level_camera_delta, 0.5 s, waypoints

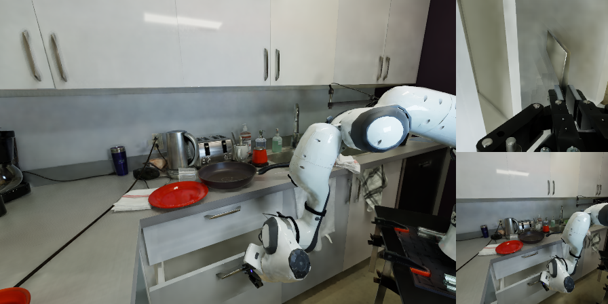R 33 642 613, -40 68 62, 25 73 -64, 11. Camera 375, -1 23 97, 100 6 0

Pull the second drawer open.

R542505382496496501489
